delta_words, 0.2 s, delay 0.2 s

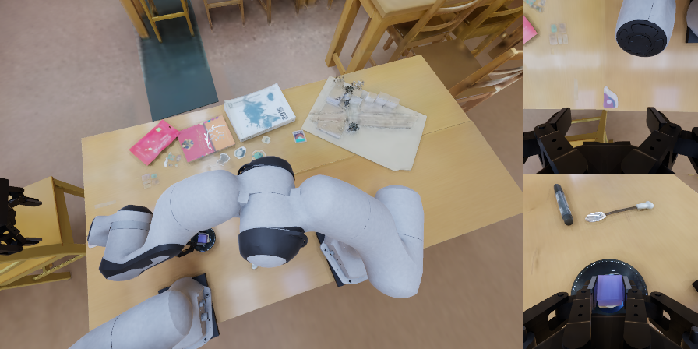R -221 813 21, 71 70 -5, -7 0 -100, 26. L -545 521 52, 1 100 0, 32 0 -95, 85. Camera 862, 1 95 32, 100 -1 0

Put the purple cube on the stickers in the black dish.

R away 2 tipaway 0 close 22 L right 0
